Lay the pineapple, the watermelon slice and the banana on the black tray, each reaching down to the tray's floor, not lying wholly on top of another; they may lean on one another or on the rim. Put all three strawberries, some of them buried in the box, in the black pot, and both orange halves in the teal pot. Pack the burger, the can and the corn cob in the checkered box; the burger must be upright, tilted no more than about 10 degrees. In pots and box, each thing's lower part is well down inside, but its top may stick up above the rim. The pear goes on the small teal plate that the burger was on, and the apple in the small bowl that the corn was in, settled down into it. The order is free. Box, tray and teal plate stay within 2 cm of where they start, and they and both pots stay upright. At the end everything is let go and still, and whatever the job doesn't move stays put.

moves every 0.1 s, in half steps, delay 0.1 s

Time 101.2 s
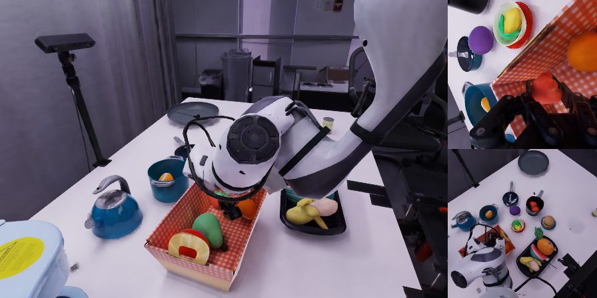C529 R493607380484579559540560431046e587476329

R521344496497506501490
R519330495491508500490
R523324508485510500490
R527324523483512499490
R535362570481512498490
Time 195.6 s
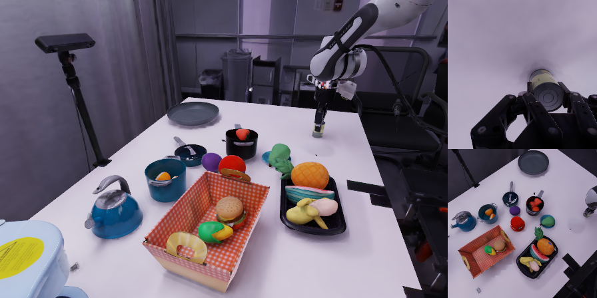C529 R594615494501600501452501412042e623483400

hold
hold
hold
hold
hold
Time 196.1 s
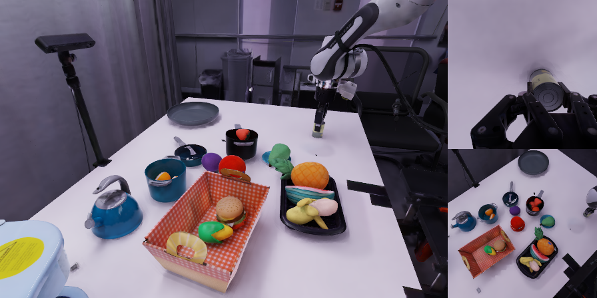C529 R594615494500600500452500412042e624483400

hold
R500484500
R501468498
R501440498
R502416496498496499490
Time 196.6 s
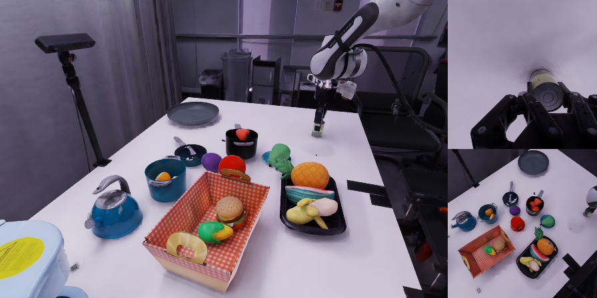C529 R594614494499600501453500412042e624482400

R487388466496486498490
R473368438496478498490
R450378395497470497490
R436394358496466494490
R428420331497464492490
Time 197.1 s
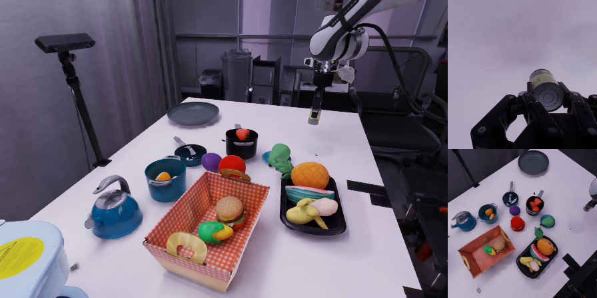C529 R586598491496600501462499407042e625473394

R429440320497462492490
R433452320499462493490
R436456328501462494490
R439456336502462495490
R439456340503462497490
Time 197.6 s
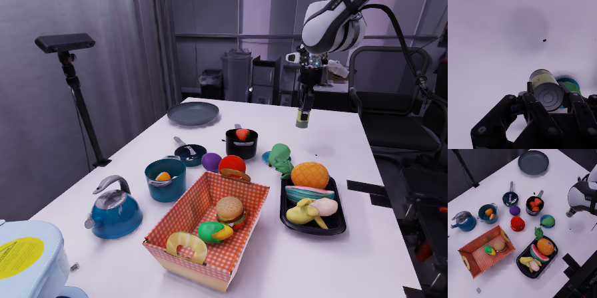C529 R565589462498600497485496401042e622461380

R438456344505462498490
R438456348505462498490
R437458350507462499490
R436458352507464499490
R436460354507464499490
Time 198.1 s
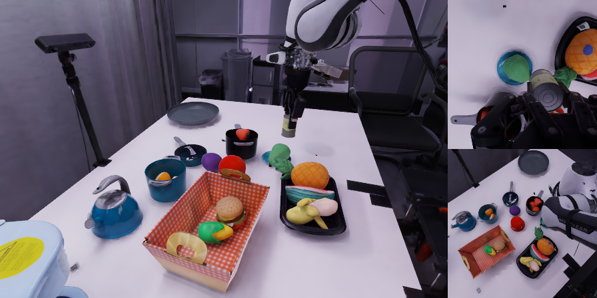C529 R546584433498600495510495401042e621454369

R437460356507464499490
R436462358508464497490
R437462361508464497490
R437462361506466496490
R438462363506466496490
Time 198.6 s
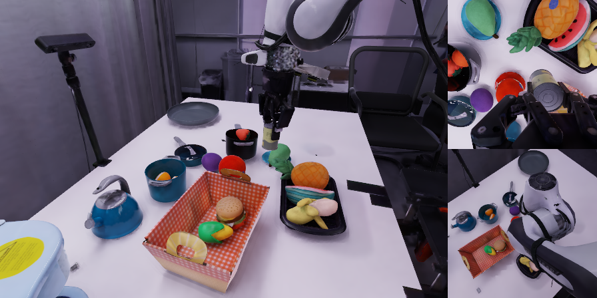C529 R527578404496600495535497406042e619451360

R434460366506466496490
R430460371507466494490
R427460374507468494490
R421464376507468494490
R415474375506468496490
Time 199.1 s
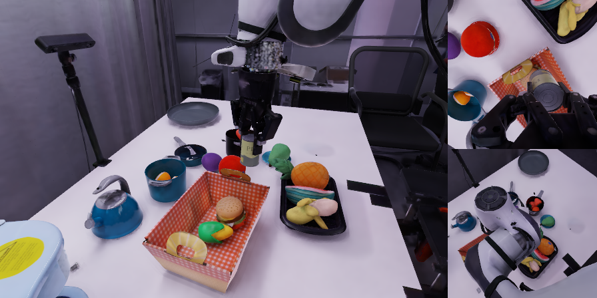C529 R510572376496600494557498418042e615451353

R411482375506468496490
R412516383506468496490
R414548388507468494490
R431600417507468494490
R446640444507468494490
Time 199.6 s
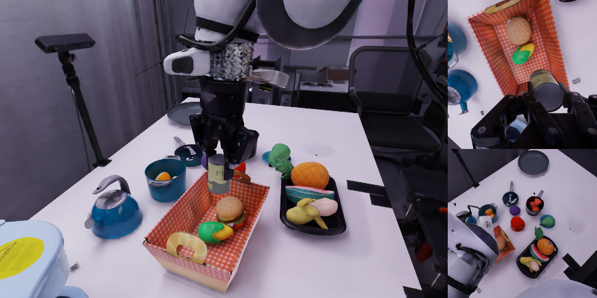C529 R494571350496600494574499433042e606457350

R467666477506468496490
R477674498504466500490
R484650511505472502490
R489622515505480502490
R492588514507488503490
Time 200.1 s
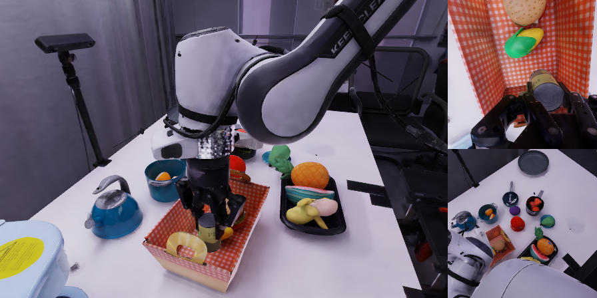C529 R490600343499600493586497448042e592472353

R492566514507492503490
R494546513510494502490
R495534511510496502490
R496522509510496502490
R496512509510496502490
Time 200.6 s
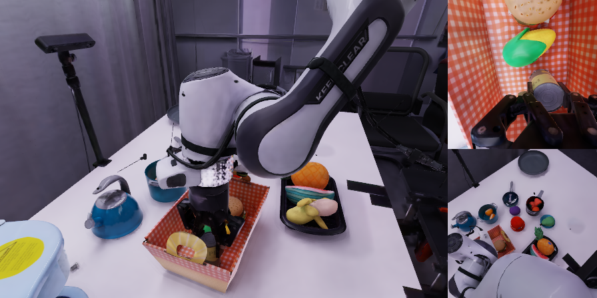C529 R489612343499600492587497451042e587479355

R498506510510496502490
R498502510510498502490
R500502511510498502490
R500502511509498500490
R501502507509498500490
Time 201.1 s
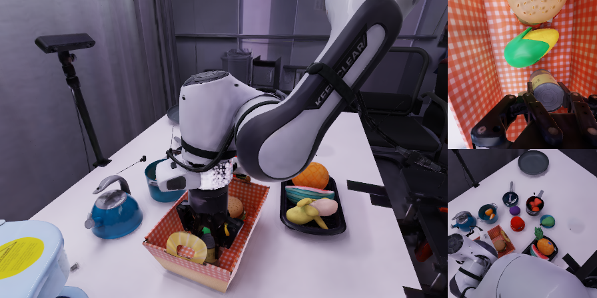C529 R489613344498600493588498452042e587480354

R502500505
R503498503
R505498504
R505498504
R505498504
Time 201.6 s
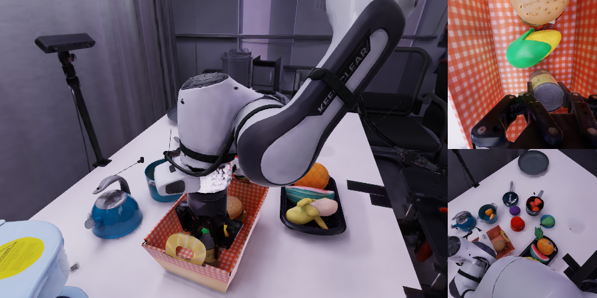C529 R488613344498600496588500453042e586480353

R505498502
R504498502
R504498500
R504498500
R504498500
R504498500
R504498500
R504498500
R504498500
R505498498
R505498498
R504500500
hold
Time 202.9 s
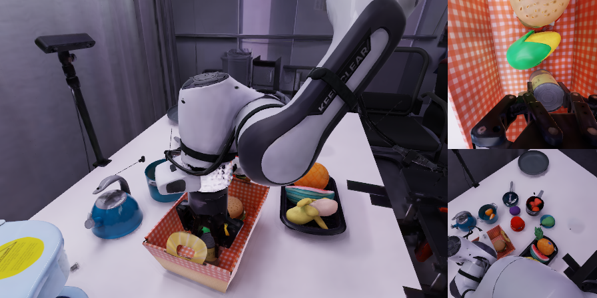C529 R489613345498600496588500452042e587480353

hold
hold
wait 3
R499500497498500499516
R499500497498500499516
R499500497498500499516
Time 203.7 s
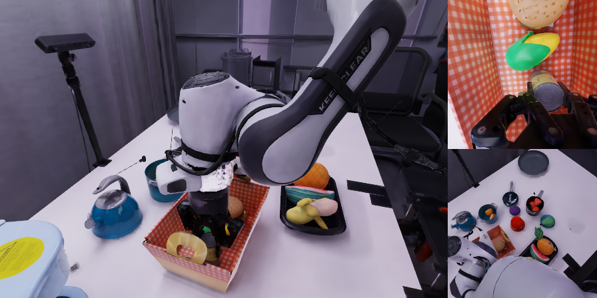C529 R489613345498600496588500452045e587480353

R499500497498500499509
hold
R500500496
hold
hold
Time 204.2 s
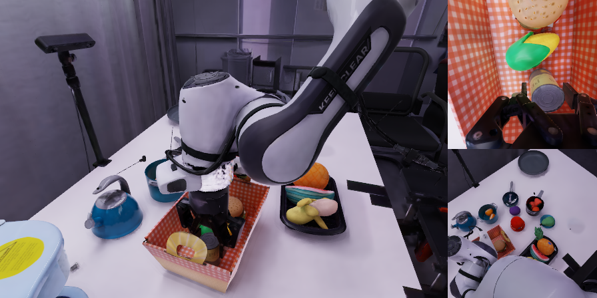C529 R489613345498600496588500452057e587479353

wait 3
R497480501
R497462501
R499430502
R501404503
R503384503499500502505
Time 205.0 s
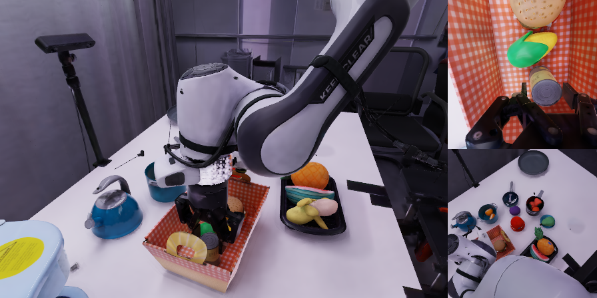C529 R489608345499600496588499452057e589477353

R508376501499498502505
R512362499500498500518
R514352498500498500514
R515362496500498500521
R513374495500498500511
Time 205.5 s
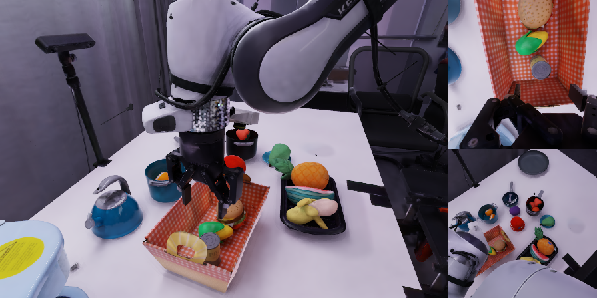C529 R487583345498600496587500451075e596467352

R512412497498498499512
R510444498
R504476500
R503494499
hold
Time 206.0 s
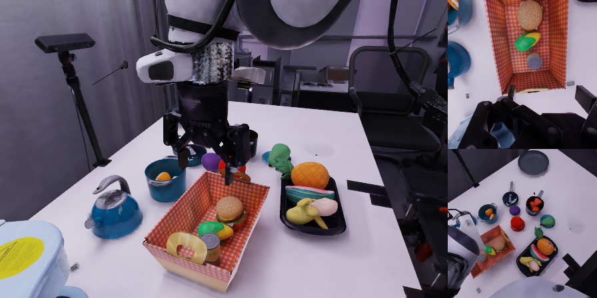C529 R489568345498600497588500452089e602460349

hold
R499502497
R499502497
hold
hold
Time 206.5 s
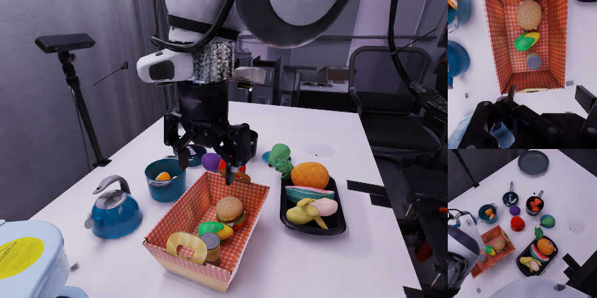C529 R489568345499600496588499452089e602460350

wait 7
R496502500
hold
hold
hold
hold
hold
hold
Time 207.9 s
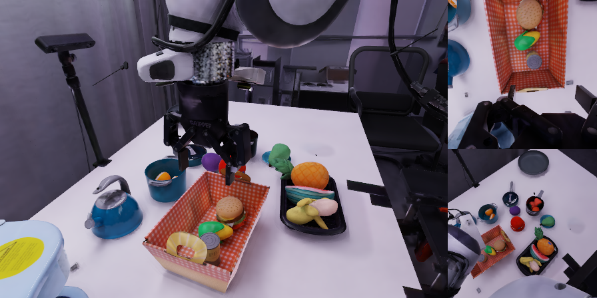C529 R489568345498600495588499452089e602460350

hold
hold
hold
hold
hold
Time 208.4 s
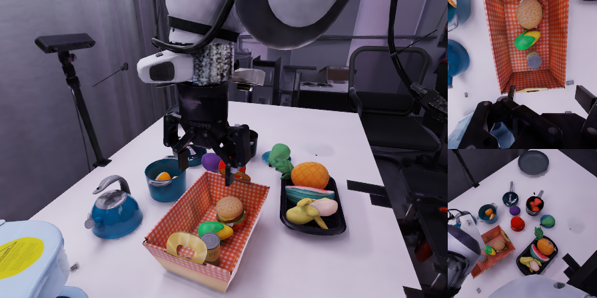C529 R489568345498600495588499452089e602460350

hold
hold
hold
hold
hold
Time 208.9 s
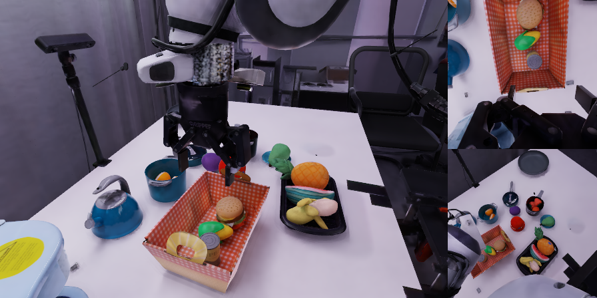C529 R489568345498600495588499452089e602460350

hold
hold
hold
hold
hold
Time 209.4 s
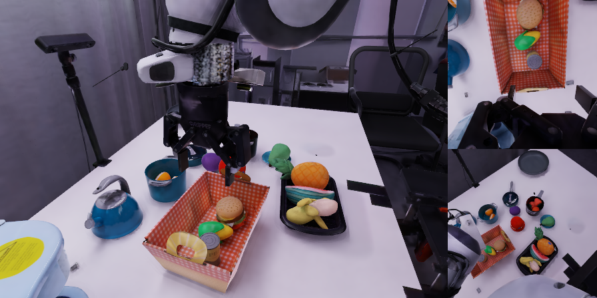C529 R489568345498600495588499452089e602460350

done
